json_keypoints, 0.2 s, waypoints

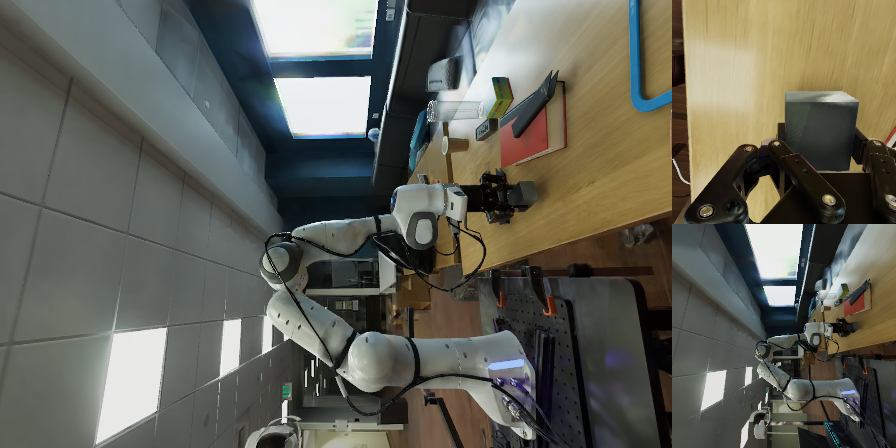R 417 49 51, 1 1 -100, 98 21 1, 58. Camera 193 -828 516, 18 98 4, 0 4 -100
{"arm": {"points": [415.7, 48.4, 171.3, 378.3, 40.6, 50.9, 454.9, 57.5, 51.6]}}

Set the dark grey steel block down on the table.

{"arm": {"points": [409.7, 48.4, 170.7, 392.7, 45.0, 50.4, 430.1, 53.2, 51.0]}}
